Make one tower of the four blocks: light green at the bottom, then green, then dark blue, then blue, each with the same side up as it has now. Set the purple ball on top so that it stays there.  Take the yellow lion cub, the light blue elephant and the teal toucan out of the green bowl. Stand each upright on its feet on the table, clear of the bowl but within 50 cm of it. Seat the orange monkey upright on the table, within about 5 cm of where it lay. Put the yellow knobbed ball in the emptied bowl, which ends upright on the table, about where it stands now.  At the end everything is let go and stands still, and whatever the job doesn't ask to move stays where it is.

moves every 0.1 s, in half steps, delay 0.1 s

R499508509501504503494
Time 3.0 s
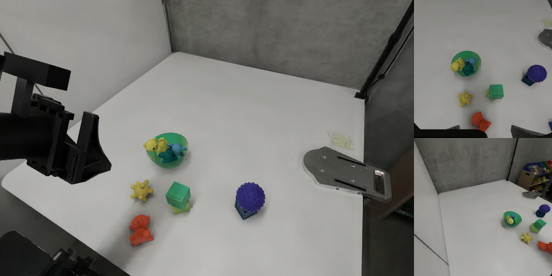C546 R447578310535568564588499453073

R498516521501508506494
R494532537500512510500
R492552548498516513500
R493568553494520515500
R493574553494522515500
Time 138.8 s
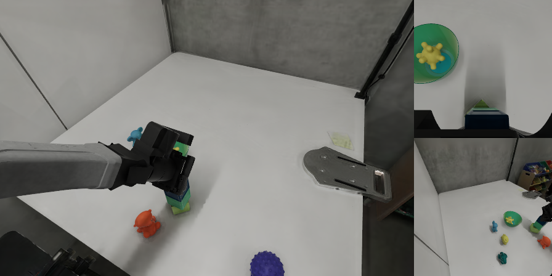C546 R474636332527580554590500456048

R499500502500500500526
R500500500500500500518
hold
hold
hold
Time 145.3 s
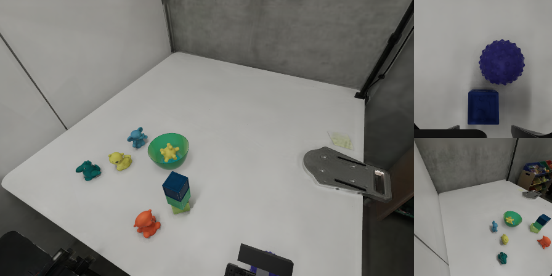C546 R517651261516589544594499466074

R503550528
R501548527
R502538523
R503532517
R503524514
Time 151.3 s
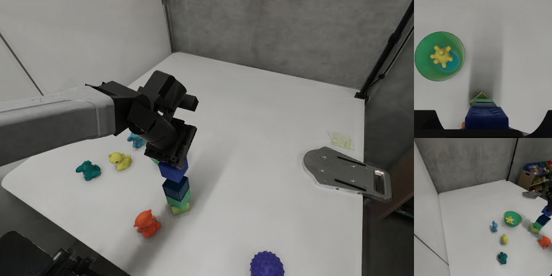C546 R475614333519588543591500458044

R493516488
R495520487
R495518487
R493512486
R495510487
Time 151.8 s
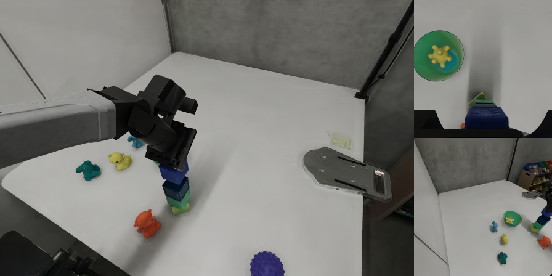C546 R475616333520588543591500457044

R495510487
R495510487
R495508487
R495504489
R499498494
R501494496
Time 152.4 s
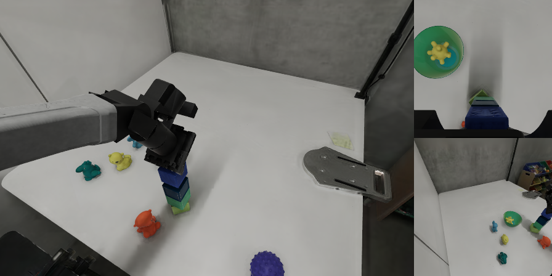C546 R474618331519589541590500457044

R503492499
R503490499
R502490501
R502490501
R502490501
R502492501
R502492501
R500492500
R499500502
R501508503503502499490
R500514500
R498520496
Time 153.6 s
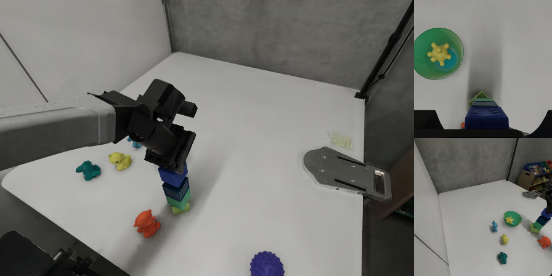C546 R475618332520588542590500457044

R498522496
R498522499
R497520498
R498520499
R498520496
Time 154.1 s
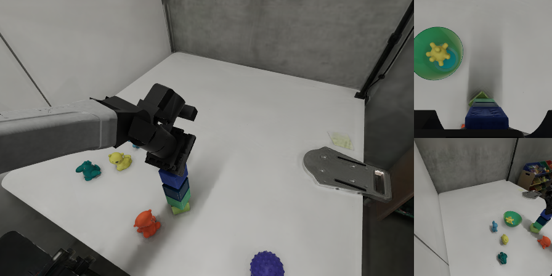C546 R475620332520588543590500457044

R498518496
R498516496
R499514497
R498514499
R498512499
R498512499
R499512497
R499512497
R498512499
R498510499
R498510499
R500510500
R500508500
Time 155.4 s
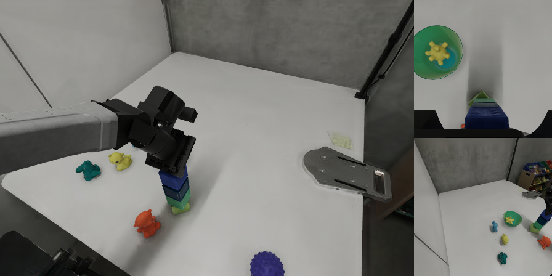C546 R474621332520588542590500456044

R500506500
hold
hold
hold
R500498500500500500530
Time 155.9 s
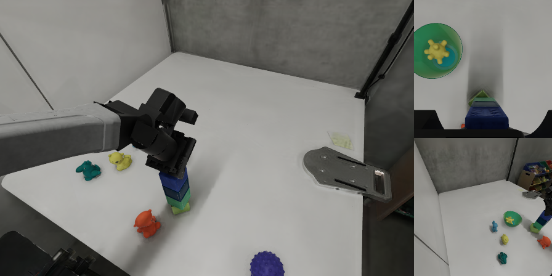C546 R474622331520589542590500456044

R500498500500500500530
R500498500500500500521
hold
hold
hold
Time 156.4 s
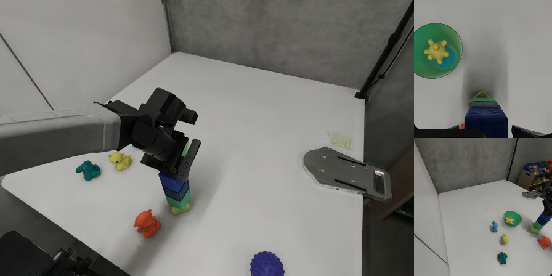C546 R474622331520589541590501456075

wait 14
R501468496505500496500
R500438490509502494500
R493418481509502494500
R491400474510500492500
R499402466510500492500
R507414461509502494500
R534442453507502493500
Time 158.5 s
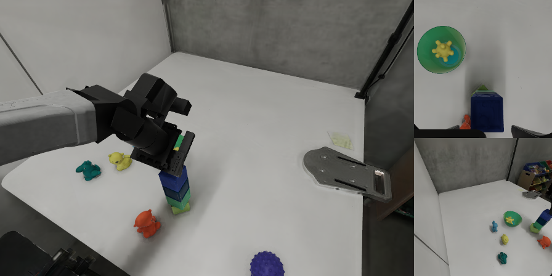C546 R472609326521588542589500455074

R555460450508500491500
R566480448508496491500
R567490451510494492500
R562504455509492494500
R555516455505492496500
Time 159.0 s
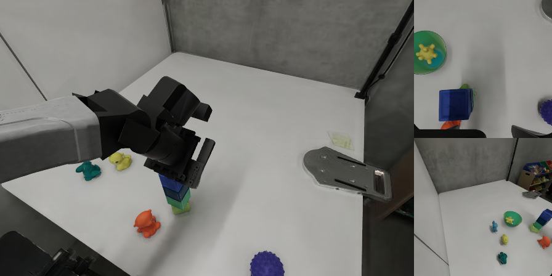C546 R485607317526586544588499452074

R552530458504492498500
R552544458502492501500
R550560459499490504500
R548568458498490506500
R554558459503492502500
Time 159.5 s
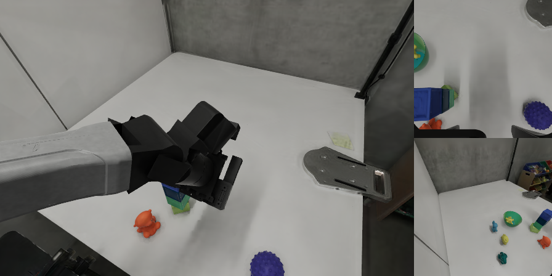C546 R498612308527584546587499452074

R557546462506492499500
R562538462507492497500
R563538463507492497500
R568532467508492496500
R573526470510492492500
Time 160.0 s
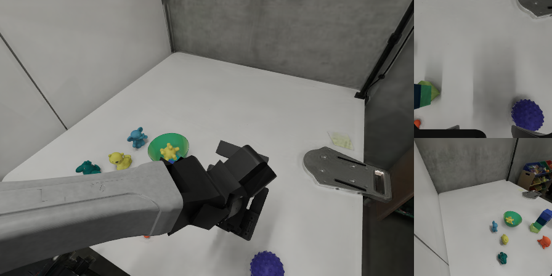C546 R511623298526584548587501451074

R575524471510492492500
R572526472510492492500
R571532471510492492500
R569536469508492491500
R565538472507492493500
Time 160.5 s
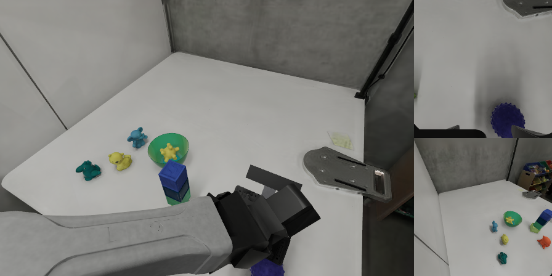C546 R523629292528581551587501452074

R558538474507492493500
R544528484507494493500
R534526492506494494500
R527524496506494494500
R526526498504494493500
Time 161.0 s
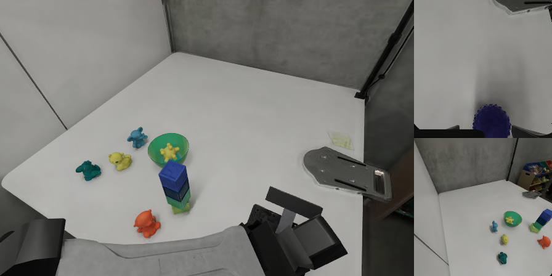C546 R532636287529579554588501452074

R521526495503496495500
R517520492
R515516496
R514514497502496497500
R511518498
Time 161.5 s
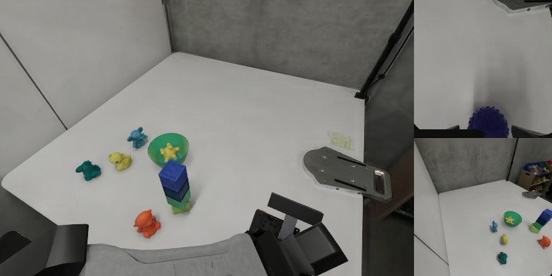C546 R533641287529579555588500453074

R511522498
R511518498
R509512497
R509506497
R509504497
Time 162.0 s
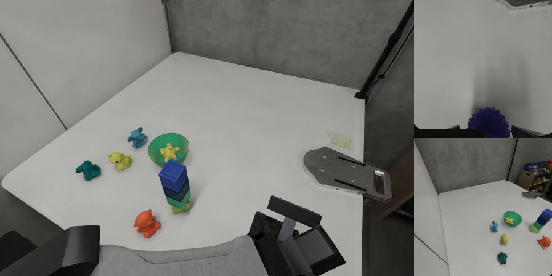C546 R534643287528579555588501453074

R509504497
R509504497
R507504497
R506502499
R504498501
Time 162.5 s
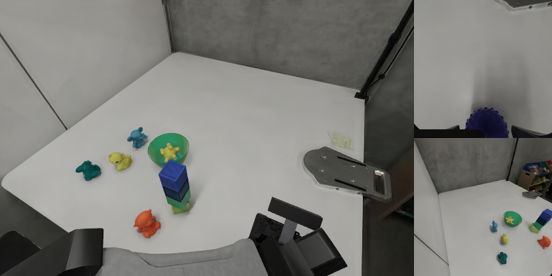C546 R534644286528578555589500454074

R503496502
hold
hold
hold
R500510500
R502520501
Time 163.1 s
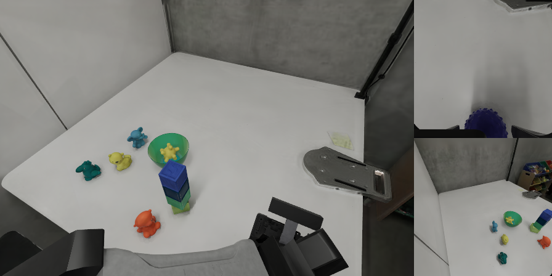C546 R535644287529578556589500455074

R498536499
R494548498
R491542499
R488540497
R488536497
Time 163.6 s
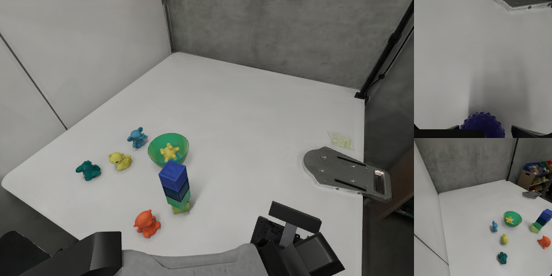C546 R537649287530577556589498454074

R485536497
R483532496
R482532495498500506500
R481534497498500506500
R479538495498500506500
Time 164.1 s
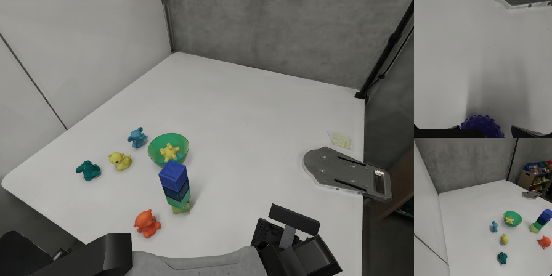C546 R538652288532576557589497454074

R476536493499500509500
R473538494498500511500
R473538494498500511500
R474534492496500509500
R476528493497502508500
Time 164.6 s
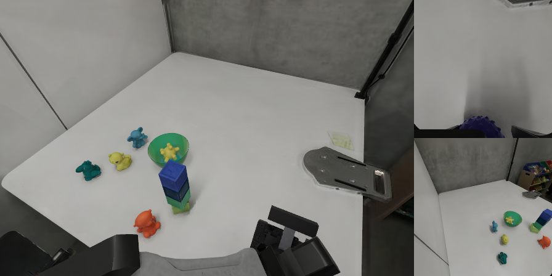C546 R538654288531576557589497455074

R478526493497502508500
R477526492497502508500
R474526492496502509500
R474526492496502509500
R478522493497502508500
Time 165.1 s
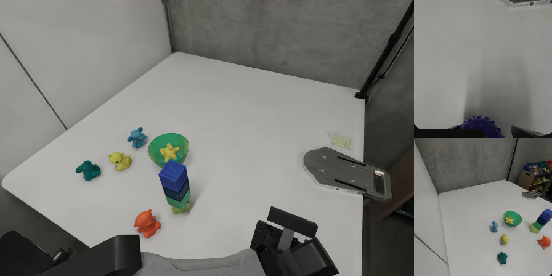C546 R537655288531576557589498455074

R485516494498502506500
R492510494
R497506493
R499504494
R499504494
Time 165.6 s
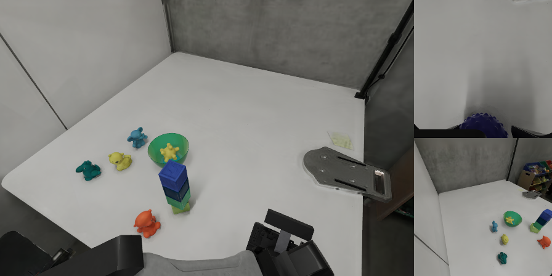C546 R535657288529577557589500455074

hold
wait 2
R497502498
R492506497
R495504497
R501496498
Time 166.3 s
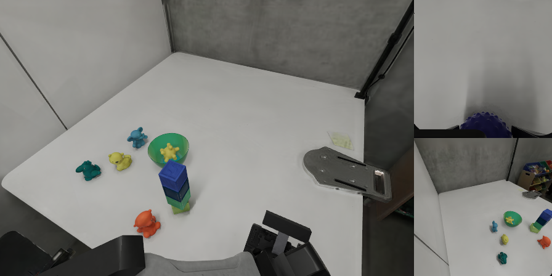C546 R533658287527577557589502454074

R507492500
R507490500
R507490500
R509490501
R507488500
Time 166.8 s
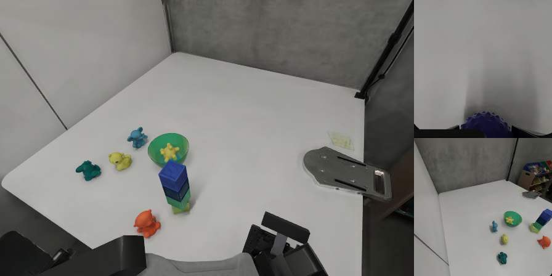C546 R533659287528577557589502454074

R507488500
R506490502
R506490502
R506490502
R506490502
R506490502
R504490501499498497494
R504490501499498497494
R504490501499498497488
R505490503501500498488
R504490505501500498488
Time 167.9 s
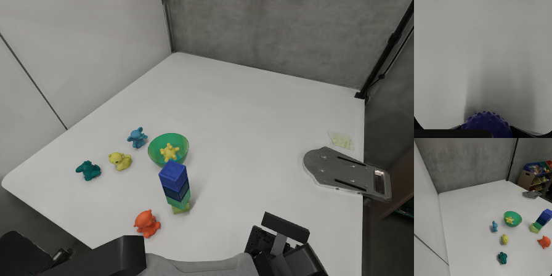C546 R533659286528578556589500454068

R502490504503500499488
R502490504503500499494
R501490506503500499494
R501492506503500499494
R501492506503500499504
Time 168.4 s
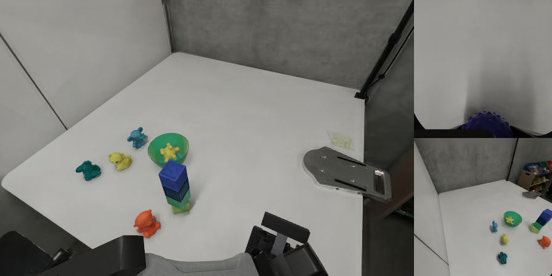C546 R533659286529578556589500454067

R502494504
R499496504
R499496504
R499496504
R499498504
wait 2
R504480505
R506462506501498498500
R504442508
R509424511504498493500
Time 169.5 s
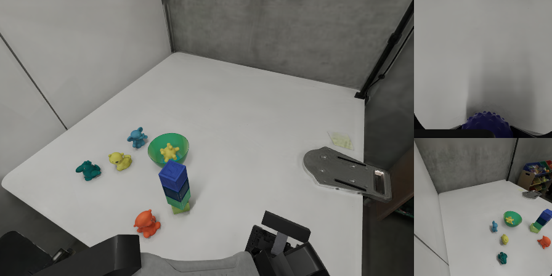C546 R533657286528579555589501454067

R492414523507500490500
R471412536507500490500
R442420550507498493500
R428434560508498496500
R423446557507500497500
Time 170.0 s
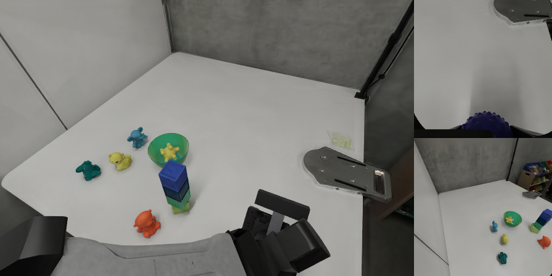C546 R530637291534573559589495455067

R426452549506502499500
R431454545504504498500
R434452544505504496500
R433452546505506496500
R433454546505506496500
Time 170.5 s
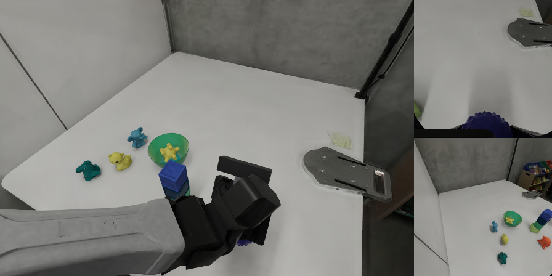C546 R516622303538566565589492456067

R434458544
R435460543497506505500
R435462543490506510500
R438462542489506512500
R449448550492506509500
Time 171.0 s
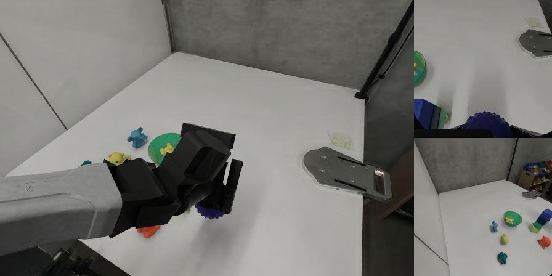C546 R500612313536568564590494457067

R459432554495508504500
R459426557495508504500
R457430556495508504500
R455438556494508506500
R453444555494508506500
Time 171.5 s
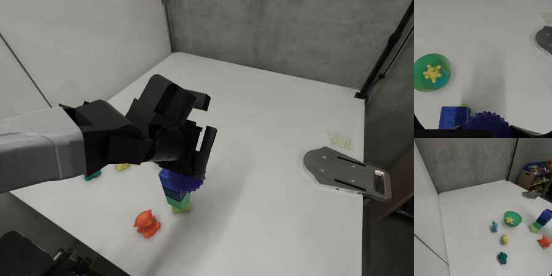C546 R486600324530574560590498457067

R457456553494506506500
R465474549494506506500
R476496539494506506500
R492530526492508504500
R500556517491506506500
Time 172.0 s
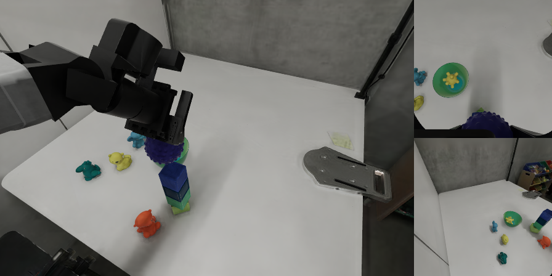C546 R476587333529574560590500457067

R505568511489506505500
R503574507488504507500
R499574502486502507500
R499572502486500507500
R499572502488500507500
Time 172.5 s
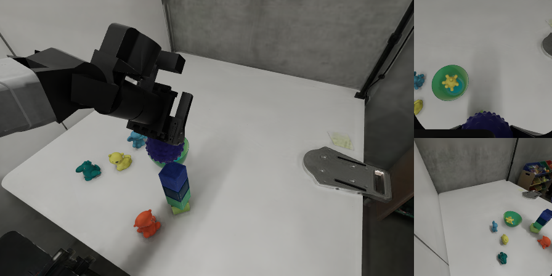C546 R476589334531574560589500455067

R499574502488500507500
R497576501486500507500
R497568501488500507500
R499562502488500507500
R496560499487500508500
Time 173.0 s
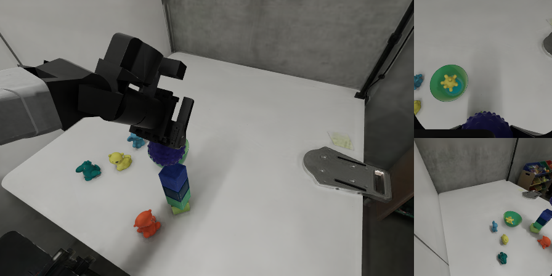C546 R477592334531573561589500455067

R497556501488500507500
R497556501488500507500
R497556501486500507500
R496548499488500507500
R498530499492500504500
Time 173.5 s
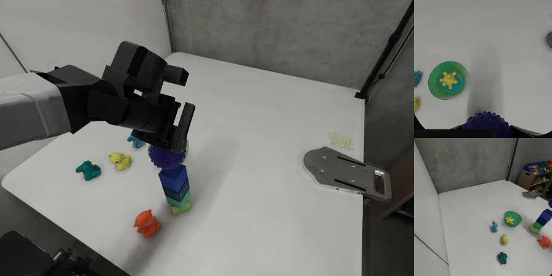C546 R476597335529576558589501455067

R499508497
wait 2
R502508501
R502516504
R502518504
R501522503
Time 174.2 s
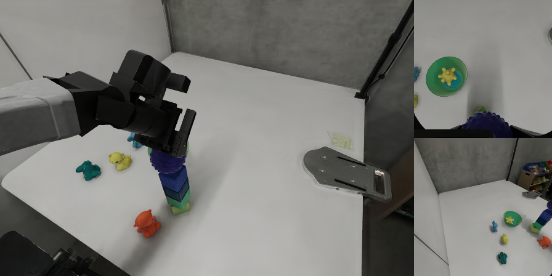C546 R476600335528578556589500455067

R501522503
R501524503
R501520503
R499520502
R501520503
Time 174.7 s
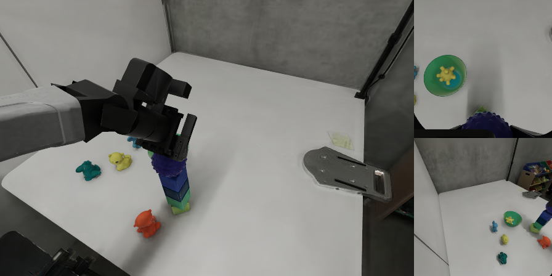C546 R476603335528578556589500455067

R501516503
R501512503
R501508503
R501506503
R501506503
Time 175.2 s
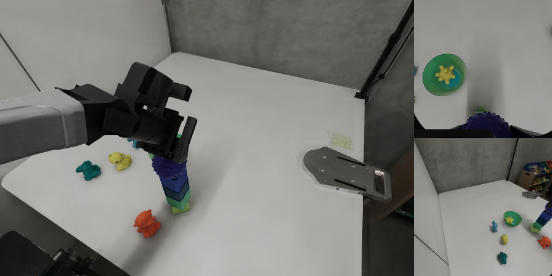C546 R476605335528578556589500455067

R501506503
R500504500
hold
hold
hold
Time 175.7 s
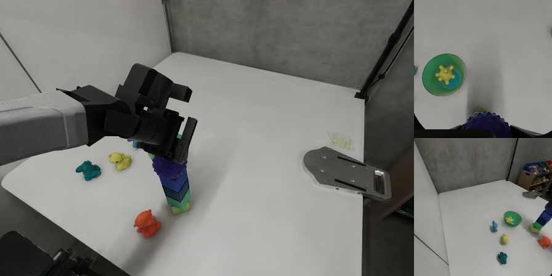C546 R476605335528578556589500455067

hold
R499500502500502500514
R500500500500502500507
R500500500500502500505
hold
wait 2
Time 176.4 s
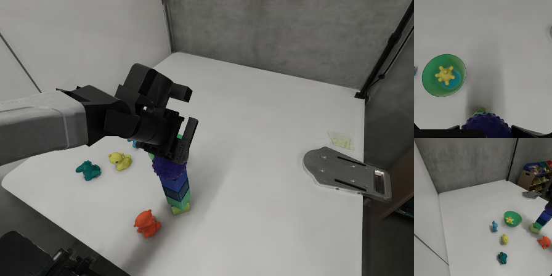C546 R476606335529578556589500454073

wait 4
R507478512502498497500
R511456522505498496500
R516434530506498494500
R520412535509500494500
R513394523509500494500
R508390510506500494500
R501398496505500496500
